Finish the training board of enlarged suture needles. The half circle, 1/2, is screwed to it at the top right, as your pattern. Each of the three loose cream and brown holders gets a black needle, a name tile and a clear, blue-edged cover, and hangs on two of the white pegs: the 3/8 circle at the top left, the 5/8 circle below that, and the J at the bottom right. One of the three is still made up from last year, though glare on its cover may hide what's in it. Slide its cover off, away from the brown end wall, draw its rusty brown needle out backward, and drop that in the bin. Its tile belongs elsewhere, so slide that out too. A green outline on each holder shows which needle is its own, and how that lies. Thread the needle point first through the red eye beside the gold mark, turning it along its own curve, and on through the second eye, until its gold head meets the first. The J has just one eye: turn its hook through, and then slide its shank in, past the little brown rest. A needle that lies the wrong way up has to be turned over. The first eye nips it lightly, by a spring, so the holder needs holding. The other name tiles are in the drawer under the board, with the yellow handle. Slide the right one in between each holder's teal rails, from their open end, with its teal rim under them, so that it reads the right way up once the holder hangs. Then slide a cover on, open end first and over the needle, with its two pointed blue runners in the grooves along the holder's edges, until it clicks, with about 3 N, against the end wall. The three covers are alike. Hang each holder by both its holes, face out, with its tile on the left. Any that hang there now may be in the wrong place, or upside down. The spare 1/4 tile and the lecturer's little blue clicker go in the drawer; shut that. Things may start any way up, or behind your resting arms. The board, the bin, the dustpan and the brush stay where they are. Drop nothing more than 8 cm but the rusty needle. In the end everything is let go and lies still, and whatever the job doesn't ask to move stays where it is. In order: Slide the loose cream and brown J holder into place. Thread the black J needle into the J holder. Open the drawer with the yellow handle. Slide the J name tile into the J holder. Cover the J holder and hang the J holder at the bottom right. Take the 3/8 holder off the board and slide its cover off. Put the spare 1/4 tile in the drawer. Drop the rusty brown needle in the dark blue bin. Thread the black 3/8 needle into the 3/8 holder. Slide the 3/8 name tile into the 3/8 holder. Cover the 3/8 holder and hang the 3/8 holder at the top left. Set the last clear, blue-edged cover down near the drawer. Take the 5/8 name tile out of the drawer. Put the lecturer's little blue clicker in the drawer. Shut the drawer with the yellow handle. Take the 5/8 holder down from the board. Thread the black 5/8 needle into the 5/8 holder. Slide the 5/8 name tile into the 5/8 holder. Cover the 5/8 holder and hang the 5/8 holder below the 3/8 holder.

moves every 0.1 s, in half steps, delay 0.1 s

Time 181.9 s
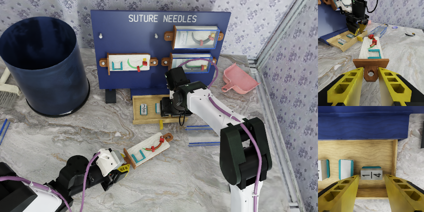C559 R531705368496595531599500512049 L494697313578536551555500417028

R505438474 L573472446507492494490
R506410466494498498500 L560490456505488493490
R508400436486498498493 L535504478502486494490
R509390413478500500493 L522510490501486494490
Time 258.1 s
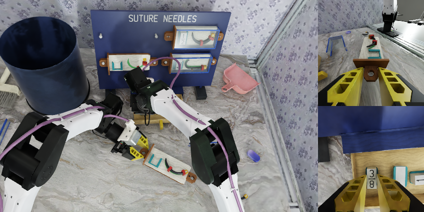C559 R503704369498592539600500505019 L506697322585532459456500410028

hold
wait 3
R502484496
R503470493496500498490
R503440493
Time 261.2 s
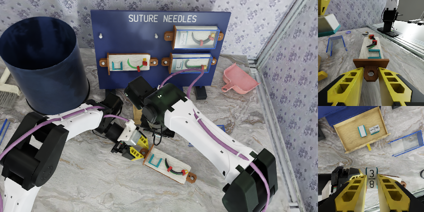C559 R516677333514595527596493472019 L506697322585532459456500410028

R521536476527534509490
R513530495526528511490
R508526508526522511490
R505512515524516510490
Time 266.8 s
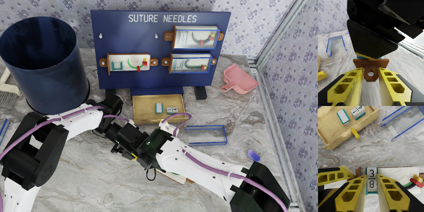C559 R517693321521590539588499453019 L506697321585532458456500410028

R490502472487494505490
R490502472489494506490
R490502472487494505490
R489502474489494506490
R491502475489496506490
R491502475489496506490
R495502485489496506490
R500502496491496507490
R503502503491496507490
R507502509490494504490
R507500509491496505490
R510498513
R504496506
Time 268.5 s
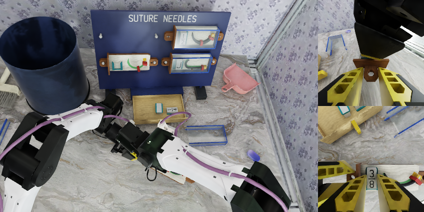C559 R515694319518592534591498458019 L506698322585534459456500410028

R496494483504506502490 L501496498
R497496486501506503490 L501496498
R497496486
R499498491
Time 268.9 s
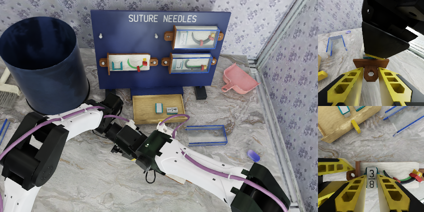C559 R515693318519591536590498456019 L506697322585533459456500410028

R500498496
R500498496
R500498496
R500498496
R500498496
R500498496
R500498496
R500500496
R500502496
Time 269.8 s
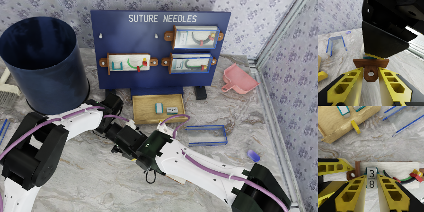C559 R515693318519591536590499456019 L506697322585532459456500410028

R500502496
R499502497
hold
hold
R499502497500500500514
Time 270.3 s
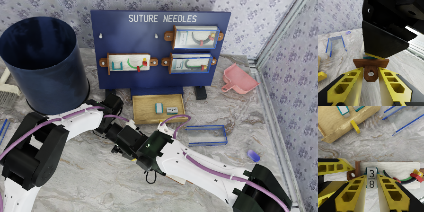C559 R515693318518592536590499456019 L506697321585532458456499410028

R499502497500500500506
hold
R500498511
R506496518508502497500
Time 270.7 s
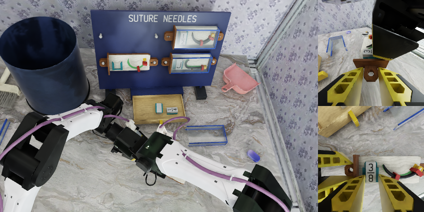C559 R514694315516594531590499457025 L506697322585533459456500410028

R506496518508502497500
R506496518508502497500
R510482513507502494500
R515468511505502493500
R514436508504504495500
R514406508506506496500
R526406515495494496507
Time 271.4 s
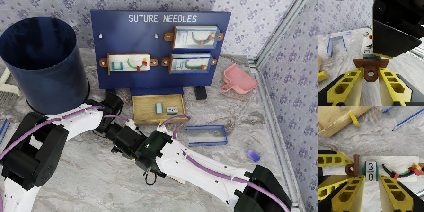C559 R514691315517594531590499456025 L506697322585532459456500410028

R542420518485482494507
R562452522470460489515
R570472523458442486511
R567484522456424492516
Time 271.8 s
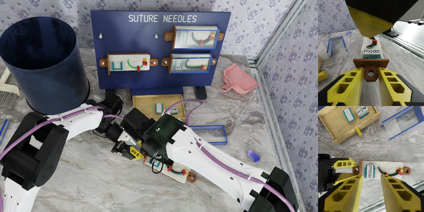C559 R519681320515595527593496463039 L506697322585532459456500410028

R559488521453412498511
R555498519457406504516
R552500520459402511510
R550510521463402515515
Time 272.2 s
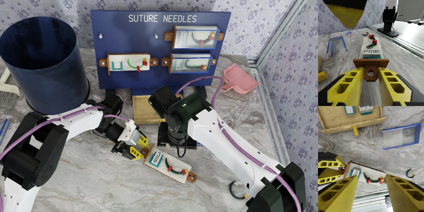C559 R530679325509599512600491498059 L506697322585532459456500410028

R548512525467400521511
R546518526473400528516
R545518528480400533511
R543518527488400538509
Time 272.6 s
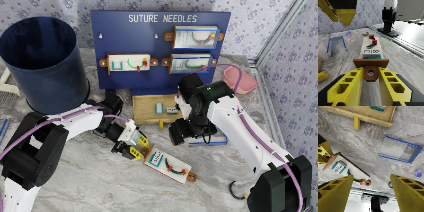C559 R541681330499600500592501539079 L506697322585532459456500410028

R541518531495400543500
R541520532504402547500
R539522536509404550500
R538524538520404550500
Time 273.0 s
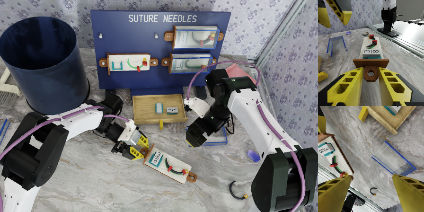C559 R551684335483598493567517572085 L506697322585532459456500410028

R536524543530404552500
R534524543537412551500
R529524545542418548500
R520522539541430541500
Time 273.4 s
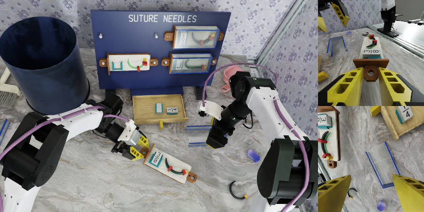C559 R560688339467594492530519594085 L506697322585532459456500410028

R514522534537438535500
R506518527531450529500
R502516520525460524500
R497510516516474518500
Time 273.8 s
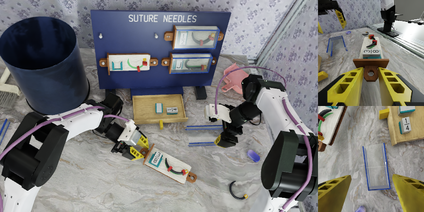C559 R565691342457590496499504600085 L506697322585532459456500410028

R495508511509484515500
R494508508505492515500
R494508508501496513500
R494508508501498513500
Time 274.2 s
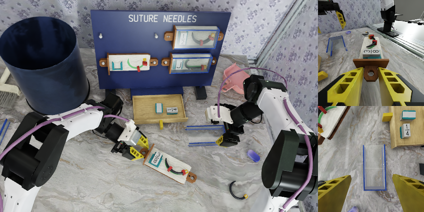C559 R565691343456590496492500600085 L506697322585532459456500410028

R494508508499500513500
R495504507500500511500
R497498507501500507500
R497494507
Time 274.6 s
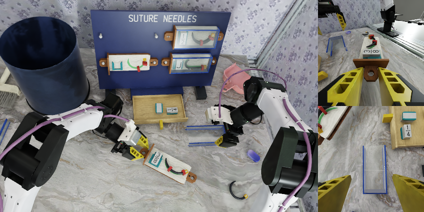C559 R564693343452587495492501600085 L506697322585532459456500410028

R498494506
hold
hold
hold
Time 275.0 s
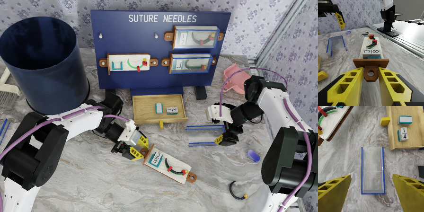C559 R564692344450587496492499600085 L506697322585532459456500410028

R500522504
R500544511503500499500
R499562513
R497572507
R496564498498500499500
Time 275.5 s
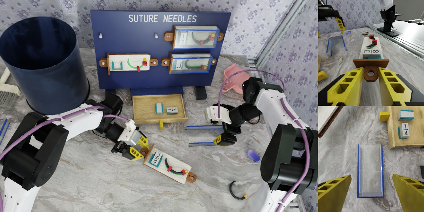C559 R564697346450587497492498600085 L506697322585532459456500410028

R497552497
R498532495
R496520494
R495514491
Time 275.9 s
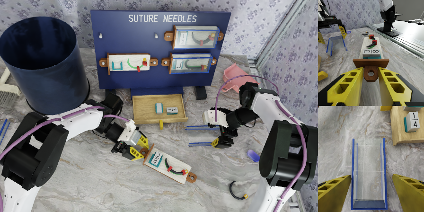C559 R564704347450587498492498600085 L506697322585532459456500410028

R496512490
R497512488
R497512488
R496510490
